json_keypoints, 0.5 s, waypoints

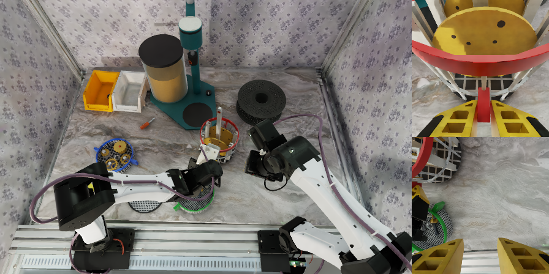R 187 -189 171, 22 13 -97, -21 -96 -18, 30. L 261 -44 70, 74 -28 -61, -37 -93 -3, 9. Camera -84 -49 877, 48 2 -88, 1 -100 -2
{"right": {"points": [161.0, -205.4, 287.0, 192.6, -165.2, 175.6, 181.9, -213.6, 166.5]}, "left": {"points": [172.6, -10.5, 143.9, 255.8, -57.5, 69.9, 266.7, -30.7, 70.7]}}

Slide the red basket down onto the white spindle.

{"right": {"points": [161.0, -205.4, 286.9, 192.8, -164.7, 175.6, 181.8, -214.2, 166.3]}, "left": {"points": [172.3, -12.1, 134.4, 259.2, -56.8, 64.0, 266.5, -38.2, 64.0]}}
